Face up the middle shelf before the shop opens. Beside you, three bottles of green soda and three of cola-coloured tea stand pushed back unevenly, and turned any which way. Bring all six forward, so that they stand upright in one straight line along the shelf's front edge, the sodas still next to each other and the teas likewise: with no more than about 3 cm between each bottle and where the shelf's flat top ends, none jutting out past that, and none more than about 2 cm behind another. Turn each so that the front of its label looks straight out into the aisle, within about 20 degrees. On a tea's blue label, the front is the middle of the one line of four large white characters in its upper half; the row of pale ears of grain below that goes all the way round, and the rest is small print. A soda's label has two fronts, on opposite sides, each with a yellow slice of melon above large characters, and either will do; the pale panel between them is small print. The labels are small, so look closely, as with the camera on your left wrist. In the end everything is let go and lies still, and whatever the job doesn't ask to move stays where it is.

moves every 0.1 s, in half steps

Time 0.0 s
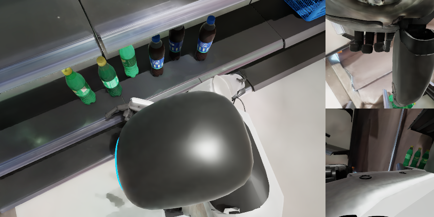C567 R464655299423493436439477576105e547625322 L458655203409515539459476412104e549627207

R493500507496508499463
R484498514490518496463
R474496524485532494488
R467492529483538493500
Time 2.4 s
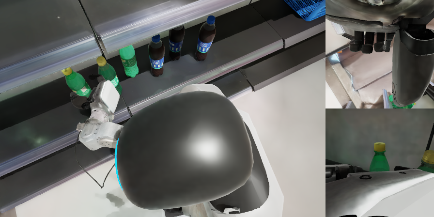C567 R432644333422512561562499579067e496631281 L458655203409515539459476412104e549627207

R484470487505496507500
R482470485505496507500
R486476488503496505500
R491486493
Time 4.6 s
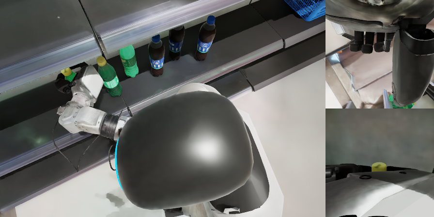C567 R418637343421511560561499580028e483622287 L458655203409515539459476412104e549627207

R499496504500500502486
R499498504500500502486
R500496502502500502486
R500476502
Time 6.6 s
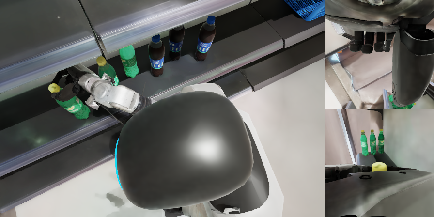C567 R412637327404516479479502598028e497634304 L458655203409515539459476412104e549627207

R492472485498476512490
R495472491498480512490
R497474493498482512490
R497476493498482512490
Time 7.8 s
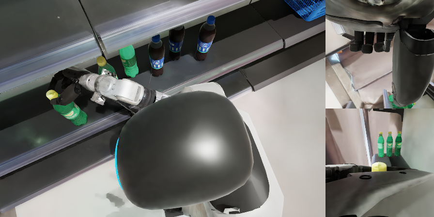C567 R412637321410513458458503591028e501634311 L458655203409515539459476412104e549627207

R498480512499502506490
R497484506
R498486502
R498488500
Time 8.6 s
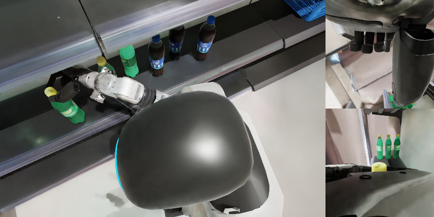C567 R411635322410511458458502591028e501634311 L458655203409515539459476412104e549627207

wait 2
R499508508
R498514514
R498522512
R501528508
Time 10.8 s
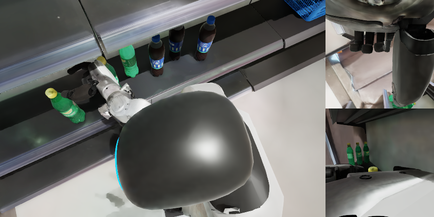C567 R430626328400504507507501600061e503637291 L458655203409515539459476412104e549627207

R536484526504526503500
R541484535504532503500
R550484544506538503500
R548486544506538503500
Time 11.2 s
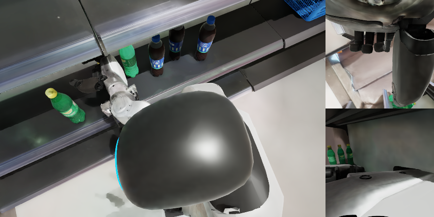C567 R438623336404502528528499596061e503636287 L458655203409515539459476412104e549627207

R537486536506530503500e498492471
R528494529504520503500
R520502525502512498500
R513504520502506498500
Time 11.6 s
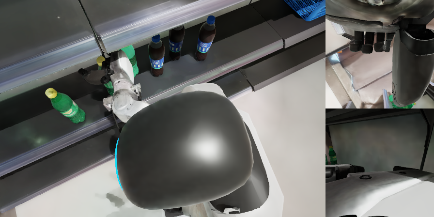C567 R444622343409501542542498591061e503636285 L458655203409515539459476412104e549627207

R508504513500504500500
R507504509502502500500
R503502507502502500500
R500502502e502498484
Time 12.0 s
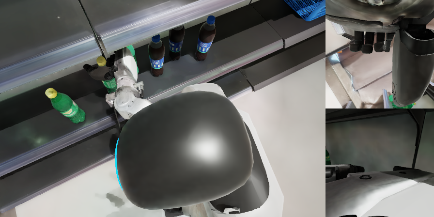C567 R447623347411500546546498589061e503636285 L458655203409515539459476412104e549627207

R498502500500498500500e501496482
R503502505502502498500
R500502502
R493502495
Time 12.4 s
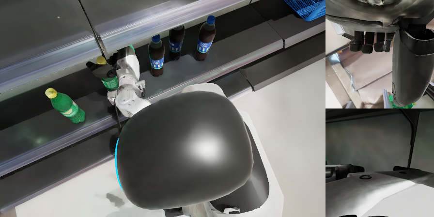C567 R449623349413500549549498587061e503636283 L458655203409515539459476412104e549627207

R487500490
R488500488
R488500488
R488500488
R488500488
R490500488
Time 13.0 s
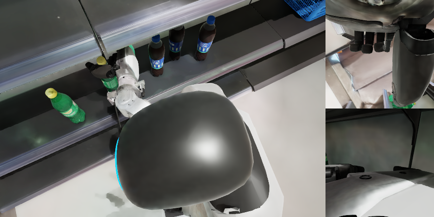C567 R448623348412500548548498588061e503636283 L458655203409515539459476412104e549627207

R493500493
R497500495
hold
hold
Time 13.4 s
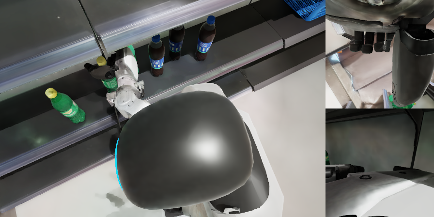C567 R448623347412500547547497588061e503636283 L458655203409515539459476412104e549627207

hold
hold
R500528514
R499554530496500499500
R498550528
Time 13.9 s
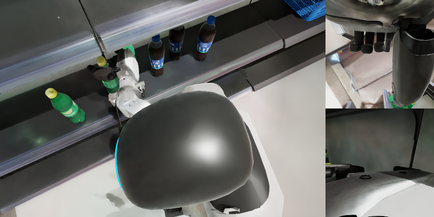C567 R448628349412502547547497588062e506636283 L458655203409515539459476412104e549627207

R494542523495500505500
R493542517
R494536513
R498522510
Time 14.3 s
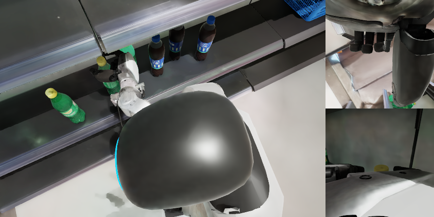C567 R446636352411502546546499589062e509637283 L458655203409515539459476412104e549627207

R501506506500502502460
R503500505500502502460
R503496505500502502471
R503496505500500502487
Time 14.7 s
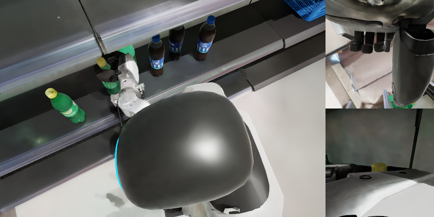C567 R446638353411502546546499589028e509638283 L458655203409515539459476412104e549627207

R503496505500500502487
R503496505500500502487
R503476505
R502456502
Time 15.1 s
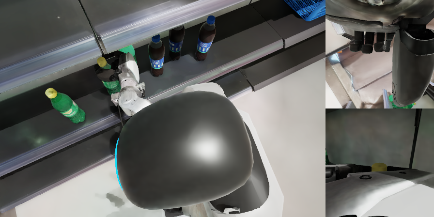C567 R447638353411504546546501589028e509638284 L458655203409515539459476412104e549627207

R494456501502492502490
R488458502505484505490
R477458503509470509490
R470458499506462511490
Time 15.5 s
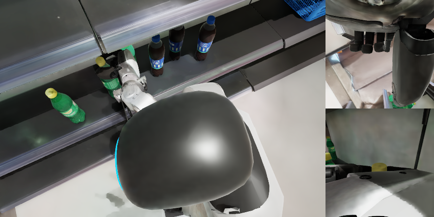C567 R445637352407508535535501594028e509639290 L458655203409515539459476412104e549627207

R466460495506456513490
R467466491504456513490
R471466489504456513490
R473462492504456513490
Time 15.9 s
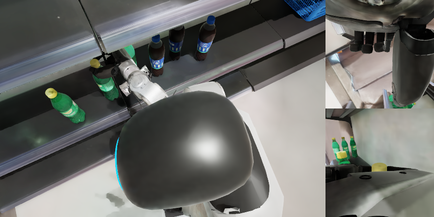C567 R441637350401507508508504600028e513640300 L458655203409515539459476412104e549627207

R475460492506456513490
R476464488506456513490
R478462488506456513490
R479458493506456513490
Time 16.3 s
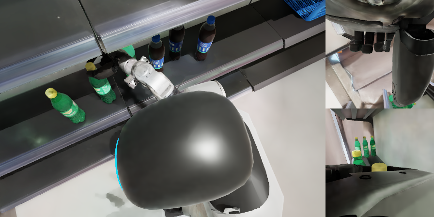C567 R437637347402507481481506598028e518639309 L458655203409515539459476412104e549627207

R483460491506456513490
R485462492506456513490
R485462490506458515490
R487460492504458515490
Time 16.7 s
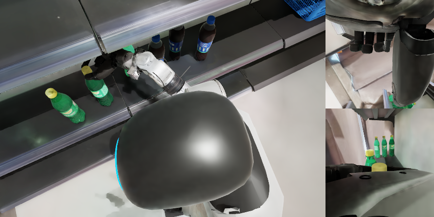C567 R435637344410505458458507590028e520636317 L458655203409515539459476412104e549627207

R489460490504458515490
R491464491502456512490
R493462491504458515490
R495464491502458514490
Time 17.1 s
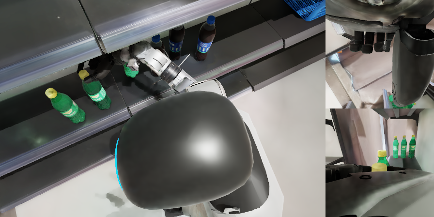C567 R433637339427504432432507573028e519631325 L458655203409515539459476412104e549627207

R498466490502460514490
R500468490500464514490
R499468494498472512490
R501468494496478512490
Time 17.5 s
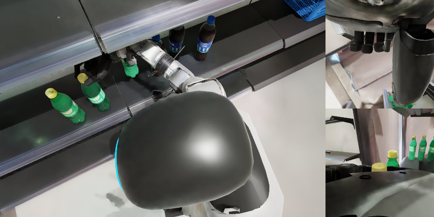C567 R433637336442504419419506559028e515627329 L458655203409515539459476412104e549627207

R503470494496480512490
R503470494496480512490
R503472496496480512490
R502472500496488512490
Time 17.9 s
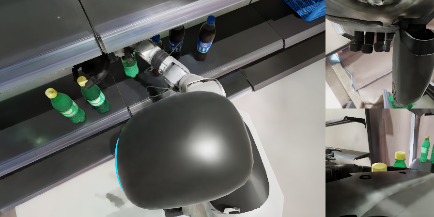C567 R433637333454504411411505546028e510624331 L458655203409515539459476412104e549627207

R503472507496496512490
R500470510496502510490
R498470510495502509490
R498470512495502509490
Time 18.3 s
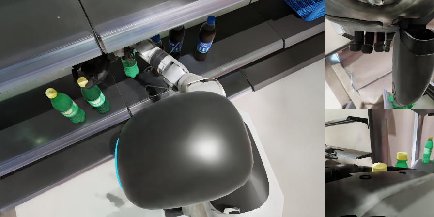C567 R434637333456503410410505544028e510623332 L458655203409515539459476412104e549627207

R500470512495502509490
R498472510496502510490
R496472510498504510490
R495476507501504508490
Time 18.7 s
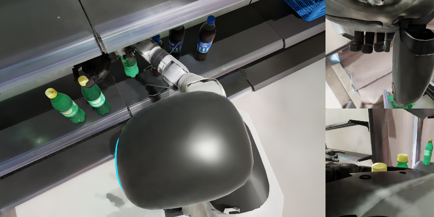C567 R434636333456501410410505544028e510623332 L458655203409515539459476412104e549627207

R495482505501502506490
R496490501
R498496502
hold
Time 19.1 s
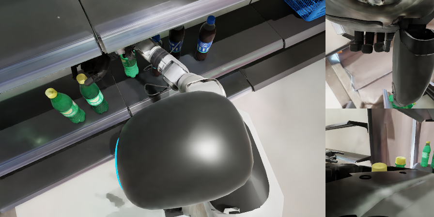C567 R434634334455499411411503545028e510623332 L458655203409515539459476412104e549627207

hold
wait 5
R495508505
R492514513
R494524511
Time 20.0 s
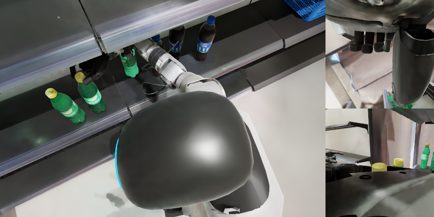C567 R432634335455498410410502545028e507621332 L458655203409515539459476412104e549627207

R501534506
R504528499503500496532
R502516498503500496532
R501508496502500498518
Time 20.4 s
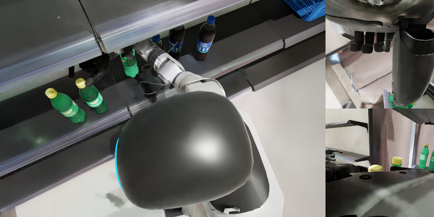C567 R432635336455499410410499545047e506620332 L458655203409515539459476412104e549627207

R505522497499500492506
R507524497499500492500
R507528497498500490500
R506524499499500492500
